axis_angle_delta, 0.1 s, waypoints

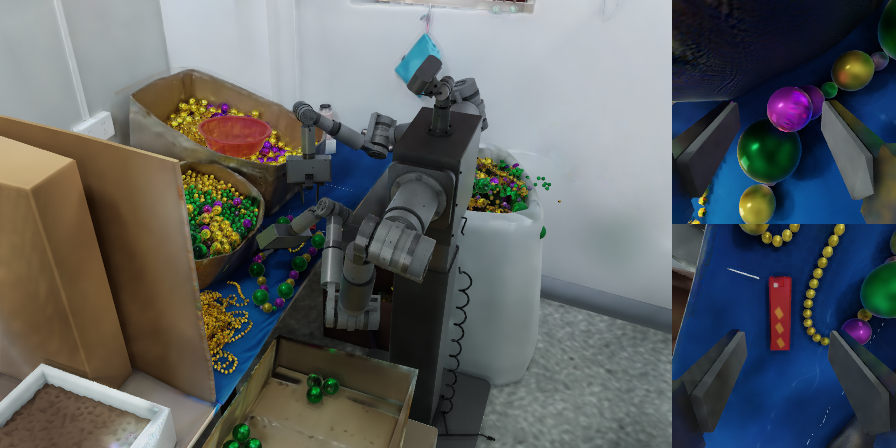R 474 -213 106, -6 12 -99, 91 41 0, 43. L 509 84 70, 70 7 -71, -36 -83 -43, 43. Camera -299 1453 1258, 31 -76 -56, -93 -38 0

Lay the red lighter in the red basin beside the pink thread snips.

right position: -0.3 -0.2 -0.3; rotation: -0.09 0.71 0.70 1.1; gripper: 4.3
left rotation: -0.62 0.26 -0.74 0.3; gripper: 4.4
